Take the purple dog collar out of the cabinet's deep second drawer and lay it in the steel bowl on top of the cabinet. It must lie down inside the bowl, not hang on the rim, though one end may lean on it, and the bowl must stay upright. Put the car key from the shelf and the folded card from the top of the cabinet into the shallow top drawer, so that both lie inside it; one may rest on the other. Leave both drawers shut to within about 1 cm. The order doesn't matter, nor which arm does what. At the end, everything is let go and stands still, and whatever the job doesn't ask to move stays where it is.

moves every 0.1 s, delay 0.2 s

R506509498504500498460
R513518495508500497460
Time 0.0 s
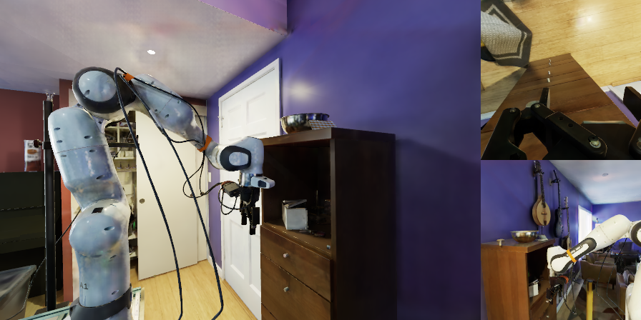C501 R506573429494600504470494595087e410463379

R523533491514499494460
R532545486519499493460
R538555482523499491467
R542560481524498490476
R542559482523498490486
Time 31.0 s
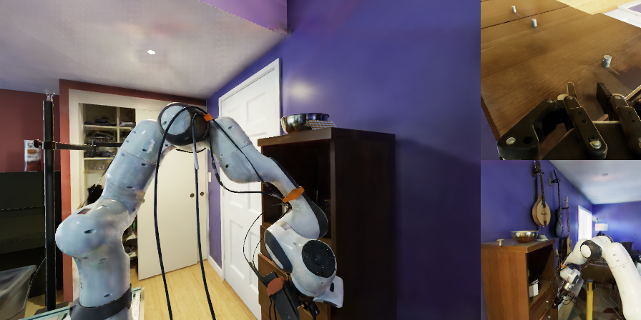C501 R548619408509572568460440569031e463484384

R511509506
R509509505
R508508505
R508508505
R500502502
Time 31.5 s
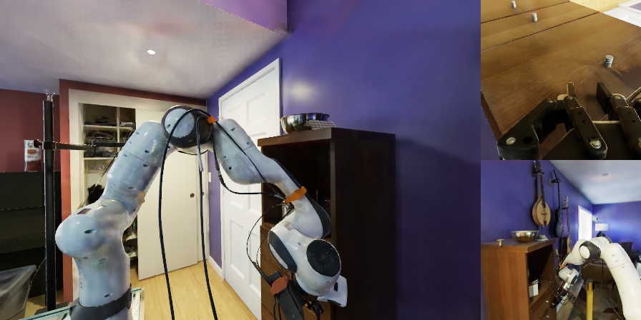C501 R550619409509572568460440569031e465485385

R491495499
R481478500500501500500
R471463500
R467440509498502497500
R465424517497502495500
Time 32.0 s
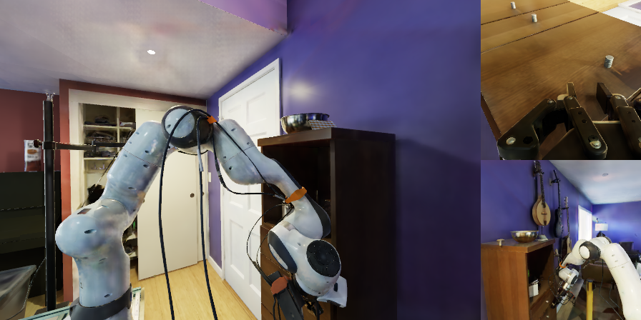C501 R549618409509572568461439569031e461483385

R466420523496502494500
R465424525495502494500
R468446524496501496500
R472467522496501497500
R479495520
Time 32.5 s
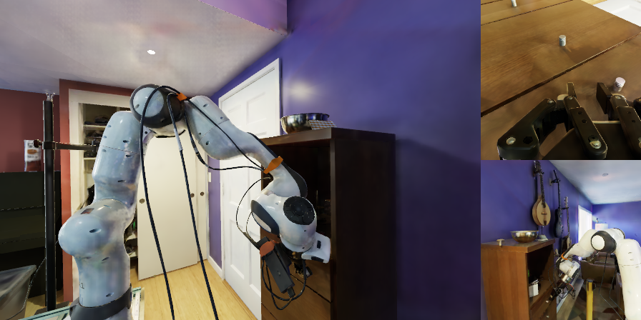C501 R545592417518573565459445573031e444471384

R485515519
R490523516
R494525514
R496519508
R499512505
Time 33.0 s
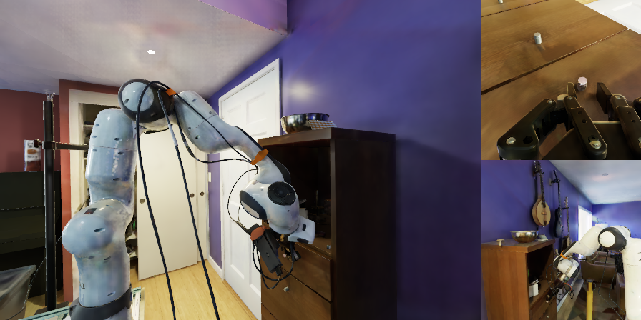C501 R541592425519575564460447574031e438468385

R500506502
R500503501
R501502501
R501502501
R500502501
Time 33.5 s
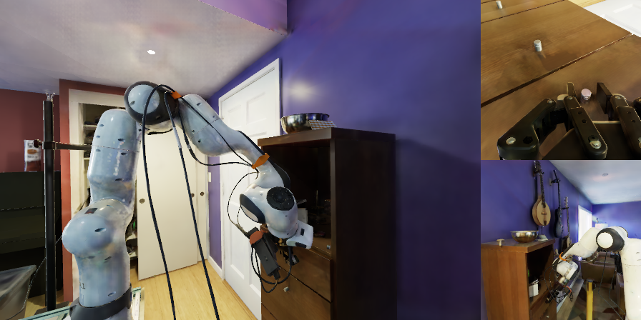C501 R541595426519575563460447575031e439469386

R500502501
R500502501
hold
hold
hold
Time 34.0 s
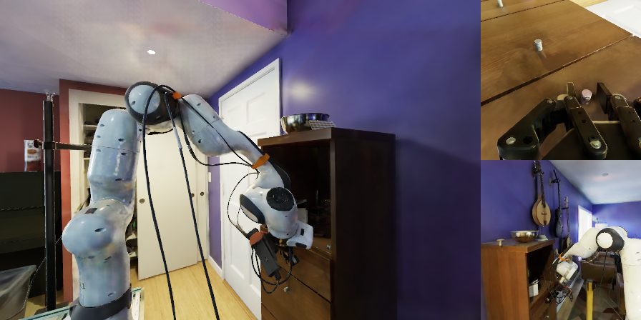C501 R541595426519575563459447574031e440469386

hold
hold
R501500500500500500470
R501500500500500500470
R501499500500500500473
R501499499500500500483
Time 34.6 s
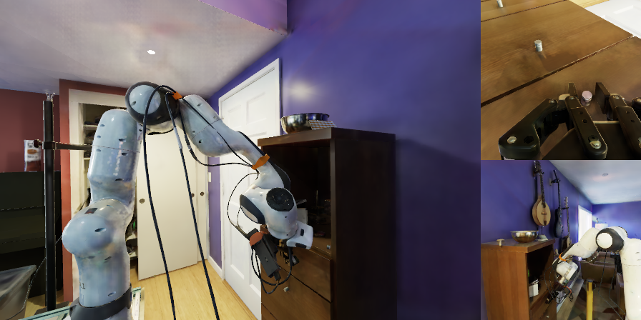C501 R540595426518575563459447574018e440469386

R501499499501500500488
R501499499501500500488
R495499495501500500488
R488499492
R475499484
R461499476
R440499464
R424499455
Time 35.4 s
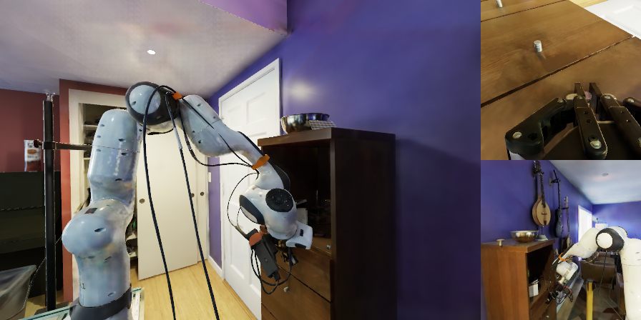C501 R540596426519575564459447574013e439469385

R415499450
R412499448
R419498452
R427498457
R440498464
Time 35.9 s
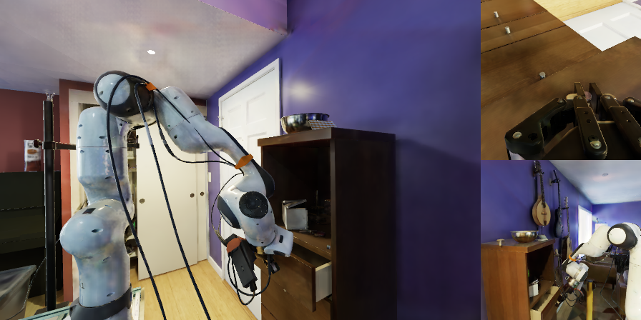C501 R518596414519575564459447574013e424464379

R451498471
R466498479
R476498485
R483498489
R487498491
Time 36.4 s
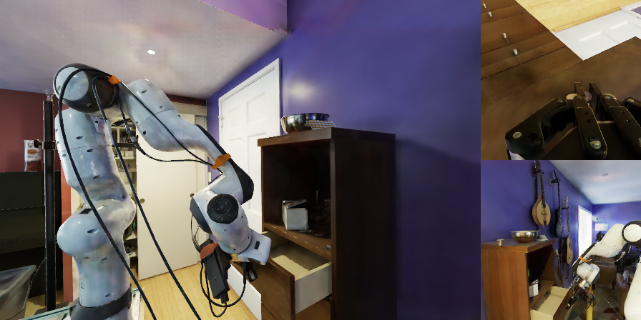C501 R505596407519575563459447574013e412463375

R488498492
R488498492
R489498492
R492498494
R496498496
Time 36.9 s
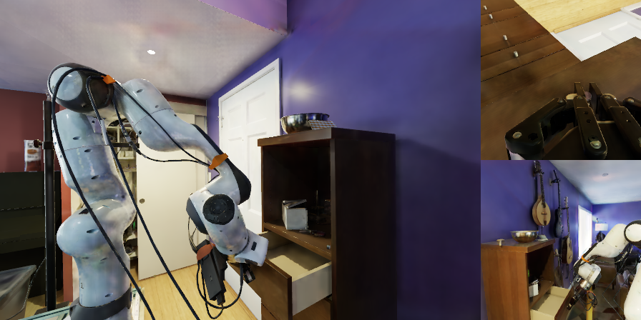C501 R503596406519575563459447574013e410463374

R500498498
R503498500
R504498501
R505498501
R505498501
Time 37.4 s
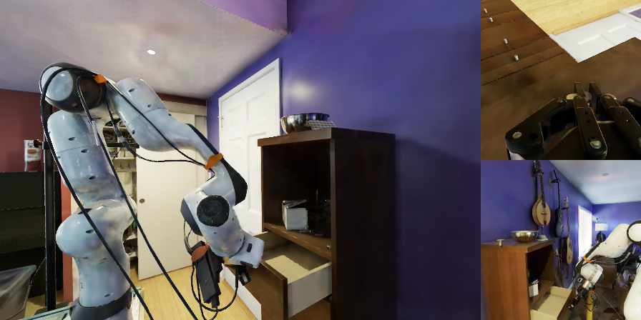C501 R501596404518575564458447574013e407463373

R505498501
R505498501
R505498501
R505498501
R505498501500501500514
R505498501500501500514
R503492496500501500514
R499487491500500500513
R494475484498497504500
R489464480496494507500
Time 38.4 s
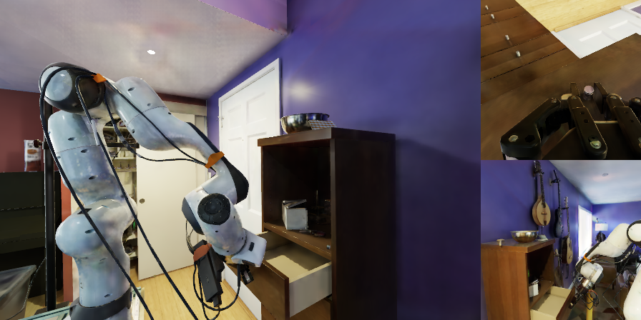C501 R503594402520575563459447575025e406463373

R496450477492490513500
R503442479488486517500
R515445489485488517500
R526454498483490515500
R540472518483496507500
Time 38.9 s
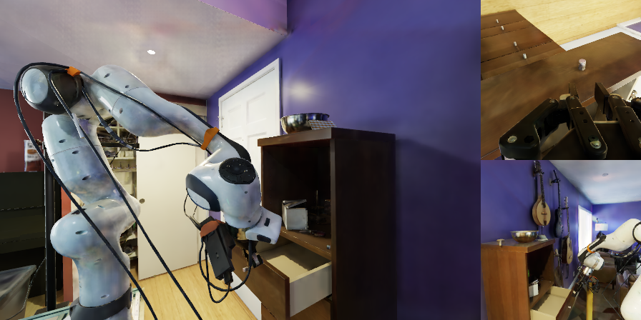C501 R506576391507580559459448575027e400463373

R552486532484500501500
R560497545485504494500
R567503551485507489500
R569505555486506485500
R570504557488504482500
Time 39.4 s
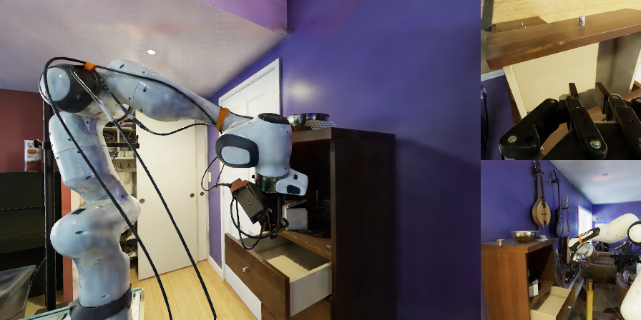C501 R525560394507590543461463584027e406463376

R569504557489500480500
R568504556490498478500
R561506553491495479500
R554508550493493481500
R541510543494493485500
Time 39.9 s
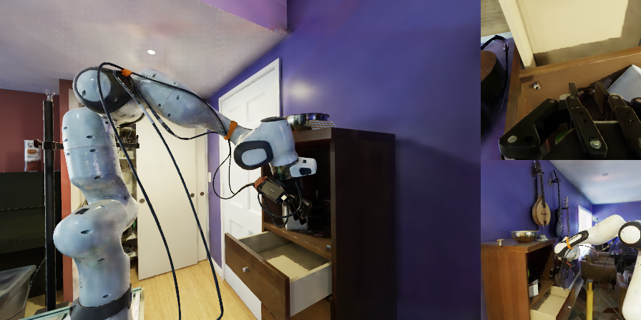C501 R554555411537589528460488591027e418463380

R531510537495493488500
R517511530496494493500
R506511525497495496500
R499511521498495498500
R496511520498495499500
